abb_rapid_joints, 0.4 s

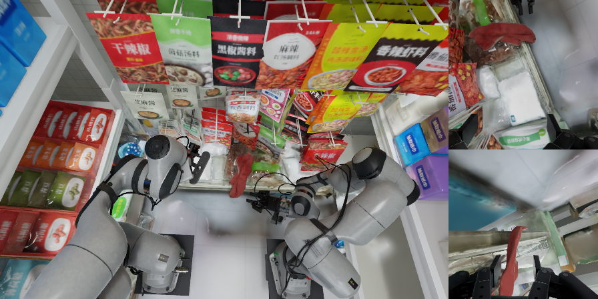R joints -47 60 22 -144 92 133 -4, 298 -117 47, 32 87 -37, -83 44 33, 46. L joints -17 -51 -3 -170 -5 136 99, 327 161 410, 27 -13 -95, -87 40 -30, 90. Camera -37 23 1277, 45 1 -89, 4 -100 1
T_ROB_R: MoveAbsJ [-47.0,60.4,21.9,-144.2,91.9,133.0,-3.6], vmax, fine, tool0;
T_ROB_R: g_MoveTo 45.5;
T_ROB_L: MoveAbsJ [-17.0,-51.0,-2.7,-170.1,-5.0,136.4,98.7], vmax, fine, tool0;
T_ROB_L: g_MoveTo 89.6;

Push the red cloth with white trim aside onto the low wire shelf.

T_ROB_R: MoveAbsJ [-48.1,63.3,22.6,-143.4,95.2,131.2,-7.0], vmax, fine, tool0;
T_ROB_R: g_MoveTo 45.1;
